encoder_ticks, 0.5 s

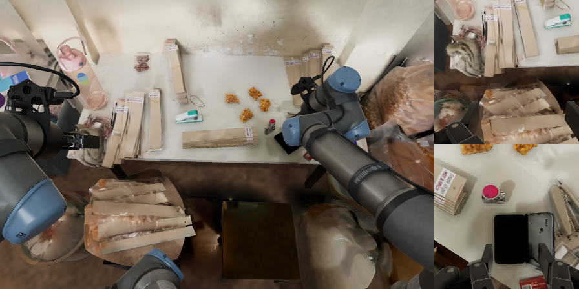R joints -75 -108 -103 -45 95 -18, 638 -249 152, 22 14 -97, 55 -84 0, 50. L joints -45 -53 -111 -84 71 41, 371 371 431, 48 2 -88, 0 -100 -3, 88. Camera 74 39 958, 49 1 -87, 3 -100 1
1194,818,878,1540,3129,1839,50,1539,1447,782,1095,2859,2518,88

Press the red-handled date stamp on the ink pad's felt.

1217,776,869,1648,3134,1864,50,1539,1447,782,1095,2859,2518,88
